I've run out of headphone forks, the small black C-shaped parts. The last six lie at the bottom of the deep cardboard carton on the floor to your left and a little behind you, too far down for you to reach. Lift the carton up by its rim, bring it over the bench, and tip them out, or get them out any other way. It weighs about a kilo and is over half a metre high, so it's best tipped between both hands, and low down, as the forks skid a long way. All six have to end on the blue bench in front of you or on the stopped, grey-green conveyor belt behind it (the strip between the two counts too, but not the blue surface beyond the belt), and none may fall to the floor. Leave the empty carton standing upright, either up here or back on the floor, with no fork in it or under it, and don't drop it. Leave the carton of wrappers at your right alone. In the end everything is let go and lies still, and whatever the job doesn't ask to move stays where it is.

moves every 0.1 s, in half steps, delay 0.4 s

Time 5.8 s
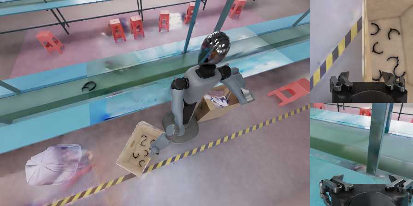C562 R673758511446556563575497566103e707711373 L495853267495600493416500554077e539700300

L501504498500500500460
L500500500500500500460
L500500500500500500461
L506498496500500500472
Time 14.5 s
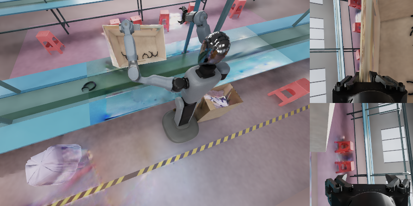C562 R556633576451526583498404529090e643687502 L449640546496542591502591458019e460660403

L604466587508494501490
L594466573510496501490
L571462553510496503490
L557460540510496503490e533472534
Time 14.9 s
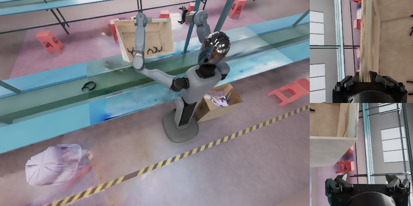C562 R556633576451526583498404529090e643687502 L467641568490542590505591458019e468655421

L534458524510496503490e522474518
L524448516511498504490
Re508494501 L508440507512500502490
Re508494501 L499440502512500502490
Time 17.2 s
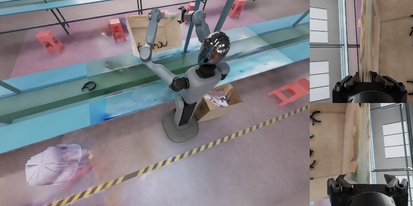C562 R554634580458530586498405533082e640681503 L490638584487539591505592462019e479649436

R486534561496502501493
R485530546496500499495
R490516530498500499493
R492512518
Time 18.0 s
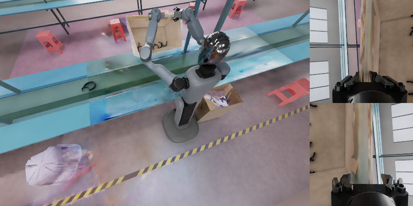C562 R547641597471537588498408538069e628675502 L490639584486539591505592462019e479649436

R498500499500500500472
R500496500502500501482
R500496500502500501483
R500496500502500501483
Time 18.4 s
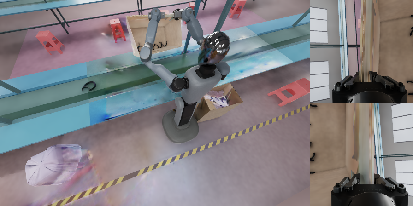C562 R546642597470538588498408539023e628675502 L490638584486539591505592462019e479649436

R500496500
R500496500
R500496500
R500496500
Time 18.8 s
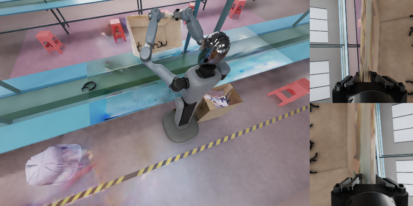C562 R546642597470538588498408539018e628676502 L490638584486538591505592462018e479649436

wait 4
R499504497502500501490 L501508498504500501490
R499510496506500502490 L501514498506500502490
R498528493511500504490 L502530494510500503490
R497540491513500504490 L501542492513500504490
R496556486517500506490 L498558487519502506490
R497568484521500507490e507618473 L501566485520502509490
R497584482525500508490e504640455 L503582484524502510490
R497596482524500510490 L502590482526502511490
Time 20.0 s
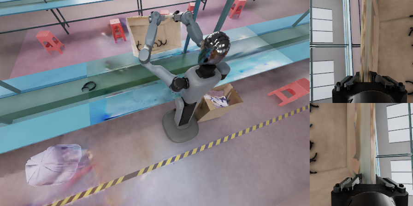C562 R546645597470531590500406533019e629683502 L489641583486533593504595468018e476654433

R497608482524500510490 L502602480527502509490
R499612483524500510490e506632416 L504606480527502509490
R501618484525502508490e501628401 L507614479527502509490
R501624484524502510490 L505620478525500508490e496560473
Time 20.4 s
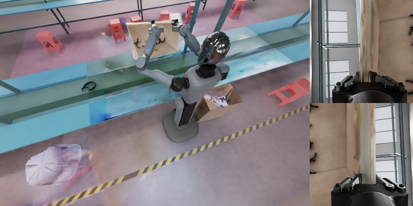C562 R545660594469511594506401513019e632709493 L488656580485513598497599487018e468670425

R501624484523500507490 L507622477525500508490e501548484
R502622482523500507490 L507618477524502510490
R501578477523502507490 L507576473524502510490
R502538473523502506490 L506536468525502508490
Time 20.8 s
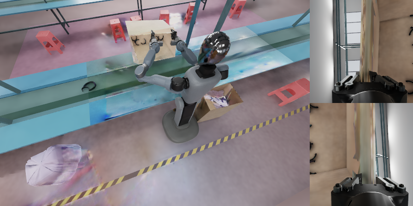C562 R545681590470489595513401493019e634732477 L488676576485491599492599508018e466686418

R504502468525502506490 L511502461527502509490e501504498
R508494463523502506490 L512494458527502509490e498496499
R508502463519500506490 L512502458521500507490
R508504463518500504490 L512504458519500506490
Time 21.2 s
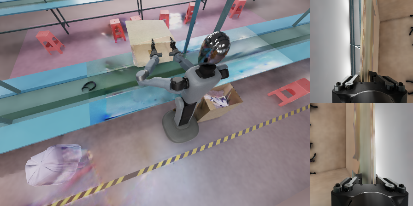C562 R545697586471473592517404477020e636743464 L489691571487476596487597523018e467694416

R505506464516500503490 L509506459517500506490
R503506465513500504490 L509506461515500507490
R503506465513500504490 L509506461515500507490
R505506464512500502490 L509508459515500505490
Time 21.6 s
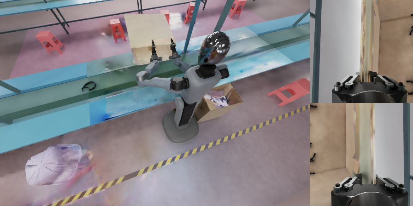C562 R547695578473455585521411459020e636747458 L491691562489457590483590541019e466695415

R506508462512500502490 L511510459513500504490
R508508463513500504490 L511508459515500507490
R505508464513500504490 L511508459515500507490
R504510468511500504490 L508510463513500504490
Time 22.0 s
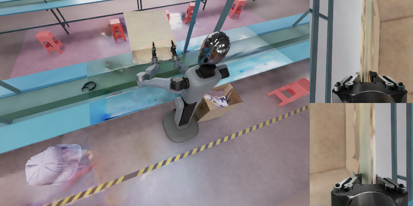C562 R548696571475447581523416451020e637749454 L492691555490449585481585549019e466695414

R504512474508500502490e508502494 L508512469510500503490
R505510478508500502490e509502497 L509510473509500505490
R503508484 L508508482505500504490e503488516
R501506490502500501490 L506508487503500503490e503484516
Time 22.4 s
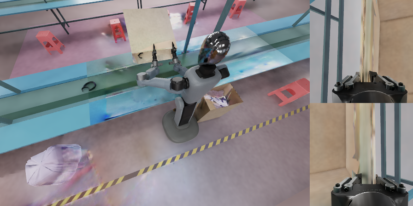C562 R550697563476438575525422443020e638751450 L494692547492440580480579557019e467695415

R501502496 L506504496
L505498497
L505498497
L505498497
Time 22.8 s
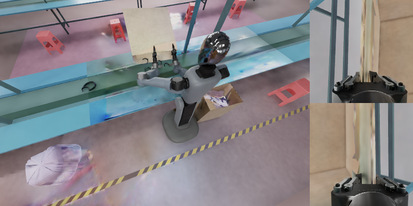C562 R551698559477434572526425439020e639752449 L495694543492436577479576561019e467695416

L505498497
L504500499
hold
hold
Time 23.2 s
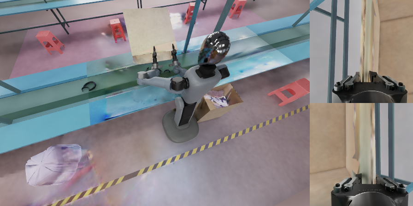C562 R551699559477434572526425439020e639752448 L495694543492436577479576561019e467693417

hold
hold
R496498511496500499490 L499498510496500499490
R495494522492500498490 L498494520492500498490
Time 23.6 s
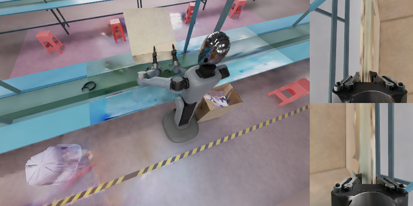C562 R551698559477434572526425439020e639752449 L495694542493436576478576561019e467693417

R490490543485500495490 L492488544485500495490
R487486559480500496490 L489484560478500495490e498442525
R485484573474500496490 L486482575473500493490e500426532
R487484580470500494490 L487482584471502493490
R489488578469500492490 L490488583467500491490
R488494574467498491490 L489494578465500491490
